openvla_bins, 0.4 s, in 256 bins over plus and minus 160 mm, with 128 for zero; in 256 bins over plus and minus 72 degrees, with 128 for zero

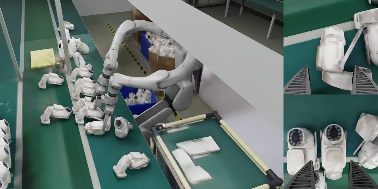R -352 70 1918, -43 82 39, 34 54 -77, 92. L -263 198 1812, -29 82 49, -11 -54 84, 113. Base. Camera 1268, 0 -83 -56

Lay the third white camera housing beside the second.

148 56 118 126 120 127 223 116 148 139 128 127 128 242 128 128 128
